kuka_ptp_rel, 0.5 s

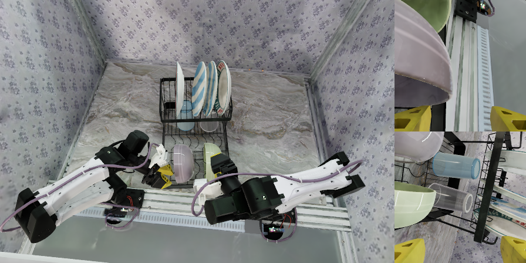R joints 110 66 66 -73 62 -21, 71 -66 272, 78 43 -45, 38 24 89, 55. L joints -38 40 23 -37 53 18, 58 94 130, -20 -85 -49, -90 -5 44, 42. Camera -195 -22 947, 49 3 -87, 9 -100 1

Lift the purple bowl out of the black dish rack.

R: GRIP(54.0)
L: PTP_REL {A1 -5.55, A2 1.90, A3 -1.84, A4 7.73, A5 -4.24, A6 -5.59}
